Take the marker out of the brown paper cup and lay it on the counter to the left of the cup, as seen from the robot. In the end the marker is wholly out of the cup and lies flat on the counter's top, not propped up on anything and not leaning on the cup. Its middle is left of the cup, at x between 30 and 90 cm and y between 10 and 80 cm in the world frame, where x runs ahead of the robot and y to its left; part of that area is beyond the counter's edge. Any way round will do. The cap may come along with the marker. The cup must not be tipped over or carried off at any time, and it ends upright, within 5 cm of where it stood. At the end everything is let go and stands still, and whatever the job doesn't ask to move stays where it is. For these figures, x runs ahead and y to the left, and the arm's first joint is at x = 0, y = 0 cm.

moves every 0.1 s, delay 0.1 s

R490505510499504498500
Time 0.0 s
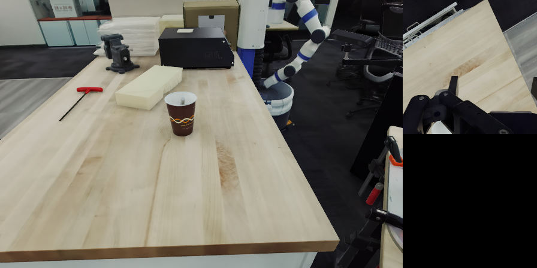C534 R541513341493599485451484414088e663441323

R480510520498507496500
R480509520498506496500
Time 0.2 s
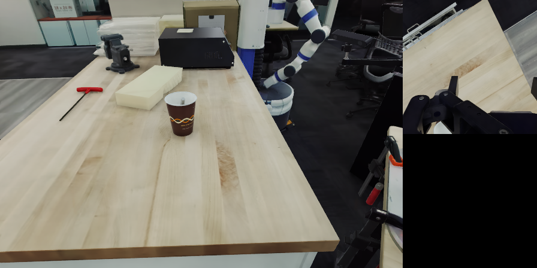C534 R541513341494599485449483415088e663441323

R481507518498506497500
R482506518498508497500
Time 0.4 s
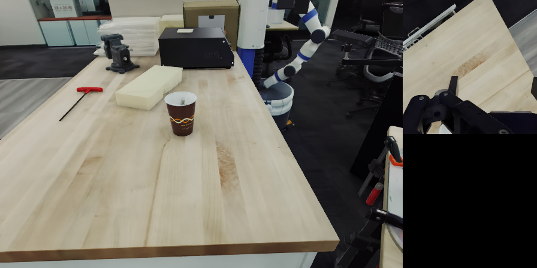C534 R535516347496598482444483419088e653439327

R477511525497508495500
R481510519498505496500
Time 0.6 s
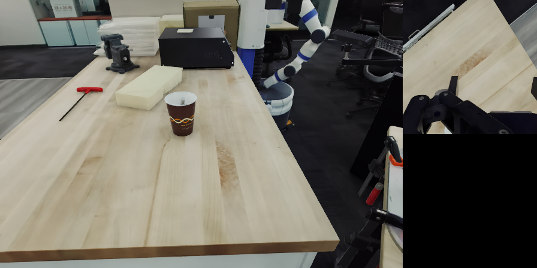C534 R531518351497598481439483423088e648439330

R483506516499505496500
R483506517499508496500
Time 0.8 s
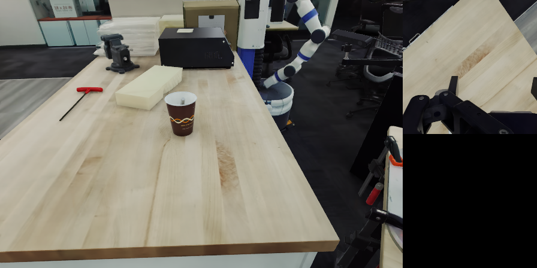C534 R527520355499598479435484426088e641439333

R476512525497509495500
R482510519498505497500
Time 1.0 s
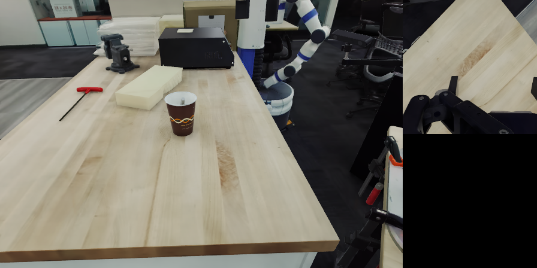C534 R525521357500598479431485429088e639439335

R484506516499505497500
R482506517499507496500
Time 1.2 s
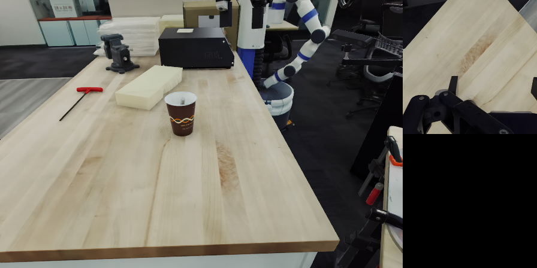C534 R520525363502597476428485433088e631440340

R475514525497509494500
R482511519497505496500
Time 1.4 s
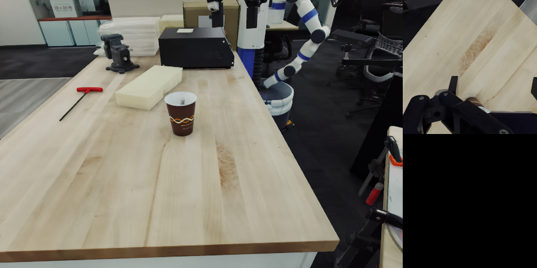C534 R515527366503597475423486438088e625442343

R484507515498505497500
R483507516498507496500
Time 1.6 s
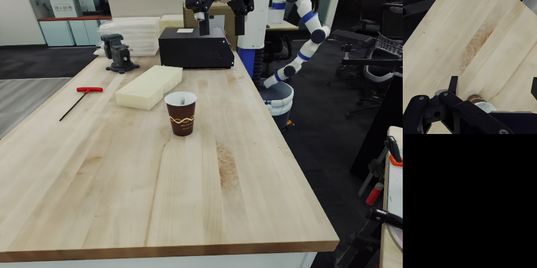C534 R511529370505596472420487441088e619444347

R476515524497509495500
R482512519498506496500
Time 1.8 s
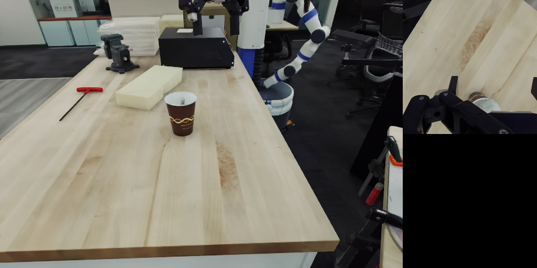C534 R508531374506595470416489447088e615447350

R484507515499505497500
R482508515499507496500
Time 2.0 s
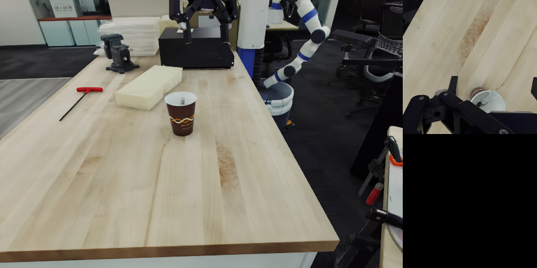C534 R504534378507595469414490450088e609450354

R475518523497508495500
R482514517497505496500
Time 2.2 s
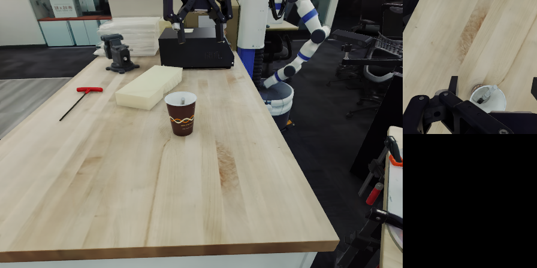C534 R500537381508594467411492455088e604454357

R484510513498506497500
R484510512498508496500
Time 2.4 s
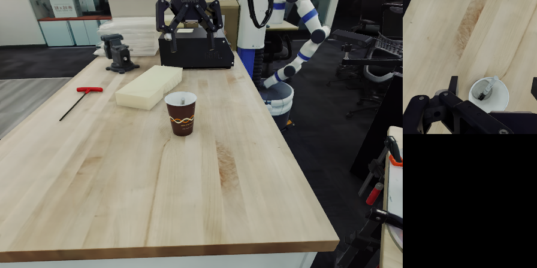C534 R496540385509593465409493458088e599459361

R481518515498507496500
R483517514498505497500
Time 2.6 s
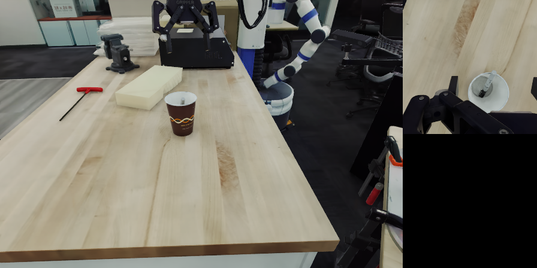C534 R494541386509593464407495464088e596462362

R492504507499503498500
R496503502499503498500
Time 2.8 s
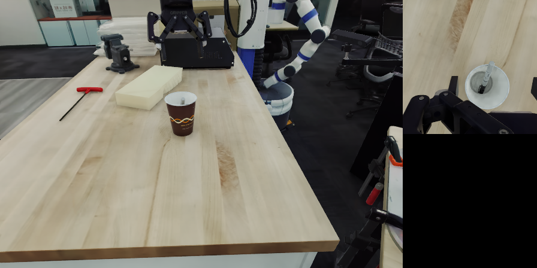C534 R490546390510592462405497468088e591468366

R496509501499503498500
R495513501499503499500
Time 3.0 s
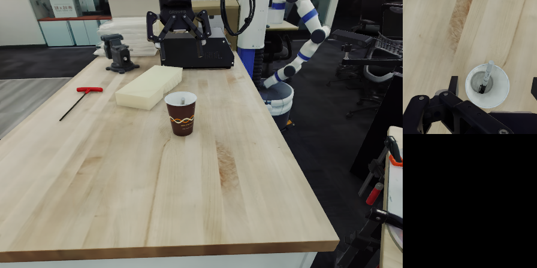C534 R489547390511591461405498470088e590470366

R495509501499503499500
R497505501
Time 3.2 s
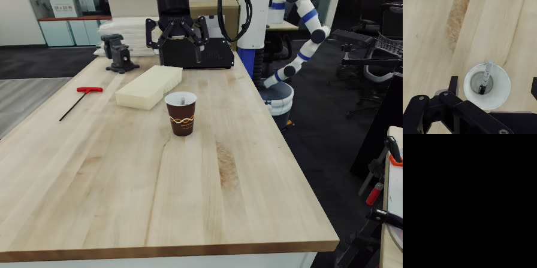C534 R488550390510591460404499472088e589472367

R497506501499502499500
R497507501
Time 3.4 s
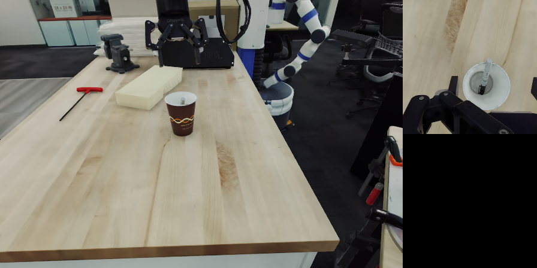C534 R488551390510591459404499473088e588473367

R497506501499502499500
R498504501
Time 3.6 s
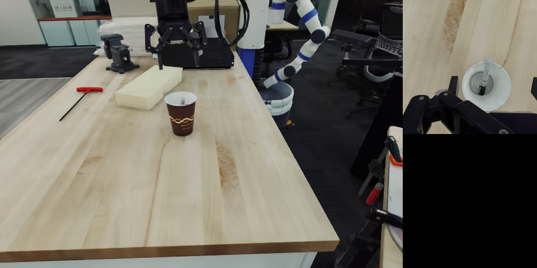C534 R487552391511591459404499474088e588474368

hold
hold
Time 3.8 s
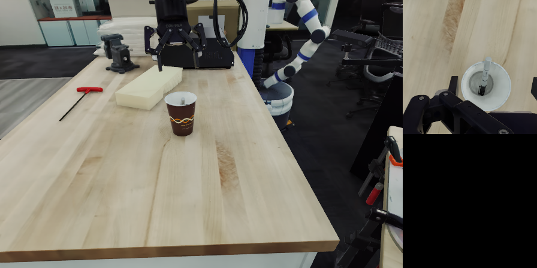C534 R487553391511590458403500475088e587475368

hold
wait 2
R501512493500500500460
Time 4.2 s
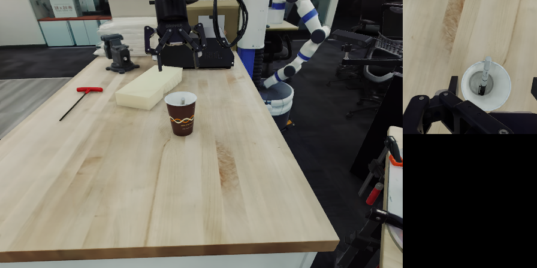C534 R487553391511590458403500475088e587475368

R503522488500501500460
R502521489501501500460
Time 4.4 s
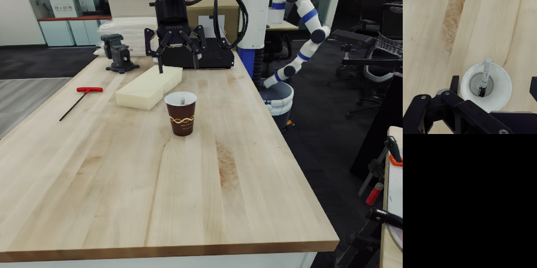C534 R487556389511590458403500475080e587474368

R502514493501500500460
R502510494500500500469
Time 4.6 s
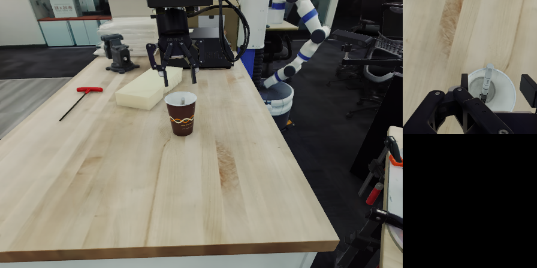C534 R487560387511590458403500476061e587473367

R503515494500500500479
R502513494500500501488
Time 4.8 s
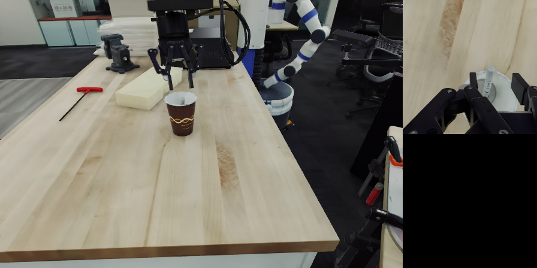C534 R488563386511590458403501476042e587473366

R501507496
R501506496
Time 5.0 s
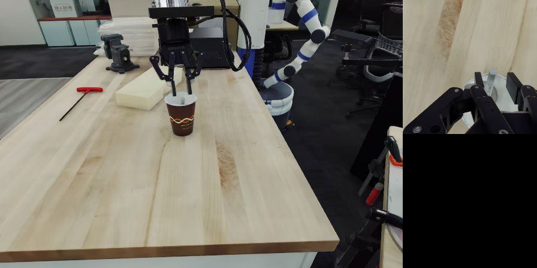C534 R488565385511590458403500476035e587473366

R501507496
R501508496
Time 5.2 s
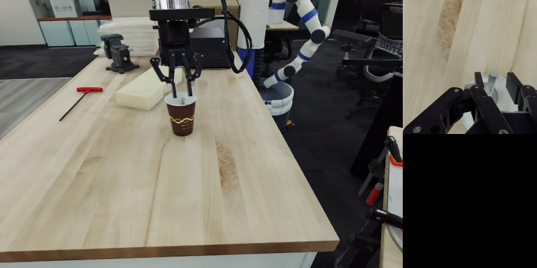C534 R488566384511590458403500476035e588472366

R501507497
R501505497
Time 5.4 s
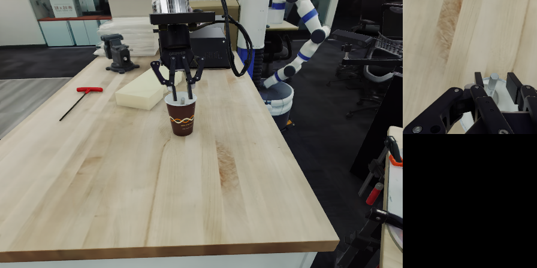C534 R489568384511590458403500476035e588472366

R500502498
hold
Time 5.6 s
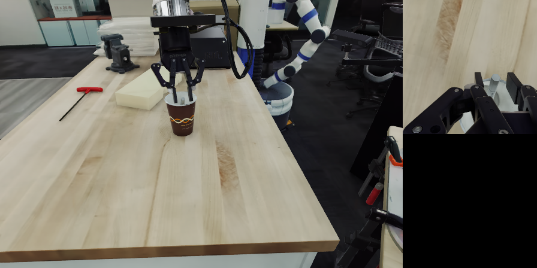C534 R489569383511590458403500476035e588472365

hold
hold
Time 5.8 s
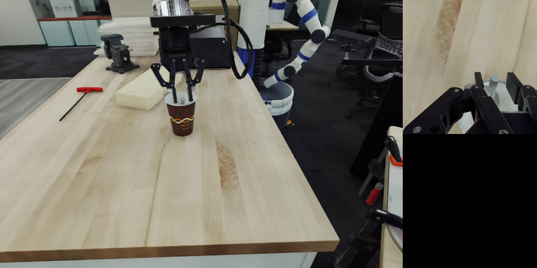C534 R489569383510590458403500476035e588472365

hold
R500500500500500500465
R500500500500500500465
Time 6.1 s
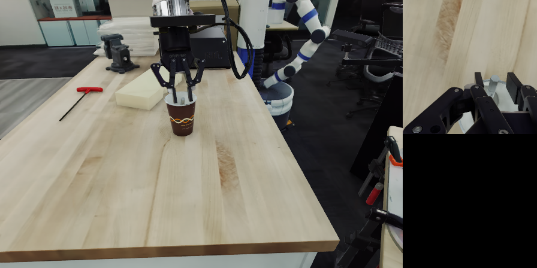C534 R489569383510590458403500476034e588472365

R500500500500500500468
R500500500500500500478
